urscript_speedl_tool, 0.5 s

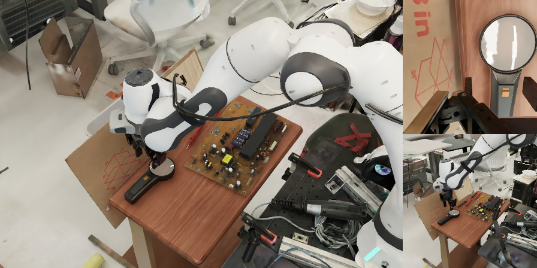R -159 1085 772, -3 100 1, 78 3 -63, 63. Camera 1165, 0 78 63, 100 0 0

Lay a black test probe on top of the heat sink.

speedl(in_tool([0.113, -0.013, 0.002, -0.01, 0.00, -0.06]), a=5)
rq_move(86)
